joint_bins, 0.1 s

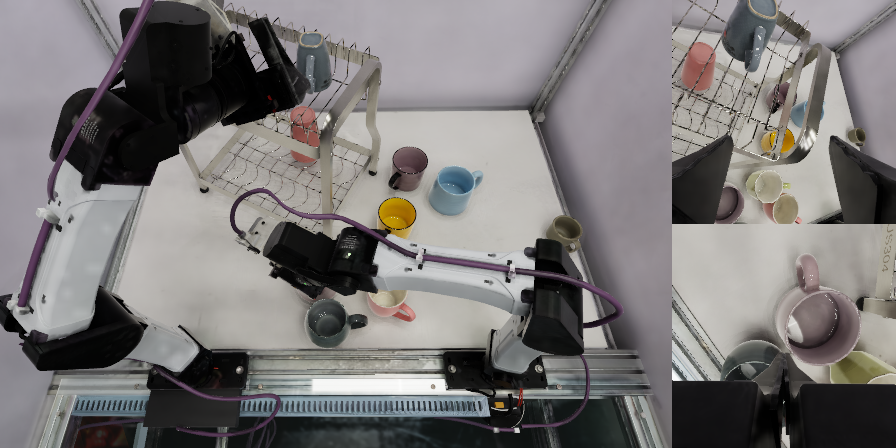R joints 73 98 82 -41 11 6, 149 83 162, 35 47 -81, 87 -48 10, 0. L joints -39 86 125 -60 -14 -35, 305 92 482, 87 -37 -34, -19 -87 46, 78. Camera -126 2 848, 50 2 -87, 0 -100 -2

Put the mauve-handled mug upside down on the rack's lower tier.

126 130 131 122 123 132 112 127 127 130 127 126 127 222
